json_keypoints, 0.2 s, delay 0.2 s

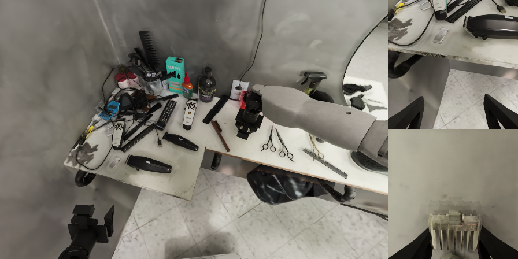R 624 -213 18, 0 -1 -100, 51 86 -1, 44. L 331 340 71, 86 -8 -51, -13 -99 -7, 64. Base. Head -5 56. Camera 166 55 726, 56 -5 -82, -9 -100 0
{"right": {"points": [624.7, -212.4, 138.2, 608.1, -240.4, 18.3, 640.7, -185.7, 18.0]}, "left": {"points": [228.1, 349.6, 131.4, 325.5, 298.8, 67.6, 336.8, 381.3, 73.8]}, "base": [0.0, 0.0, 0.000], "head": [-0.096, 0.977]}

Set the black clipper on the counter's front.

{"right": {"points": [626.5, -214.8, 136.7, 606.7, -249.0, 16.7, 646.4, -181.4, 16.6]}, "left": {"points": [228.0, 349.6, 131.3, 325.4, 298.6, 67.4, 336.7, 381.7, 73.6]}}
